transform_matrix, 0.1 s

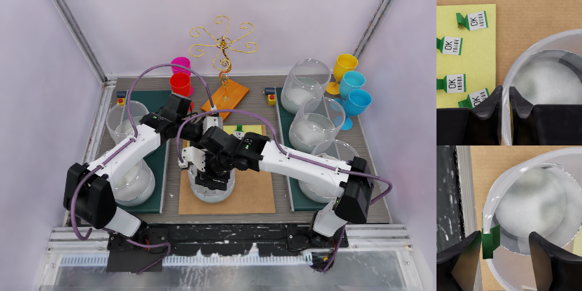R 149 48 180, 2 57 -82, 100 -1 1, 54. L 272 39 183, 5 -81 -58, -100 -1 -7, 7. Camera -169 8 955, 49 2 -87, -1 -100 -2
right matrix: 0.004 1.000 0.020 0.149 0.824 -0.015 0.567 0.048 0.567 0.014 -0.824 0.180; gripper: 0.054
left matrix: -0.049 -0.997 0.051 0.272 -0.579 -0.013 -0.815 0.039 0.814 -0.070 -0.577 0.183; gripper: 0.007

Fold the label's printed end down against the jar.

right matrix: -0.009 0.999 0.049 0.152 0.788 -0.023 0.616 0.048 0.616 0.044 -0.787 0.241
left matrix: -0.080 -0.994 0.074 0.282 -0.553 -0.018 -0.833 0.032 0.829 -0.107 -0.549 0.198; gripper: 0.000
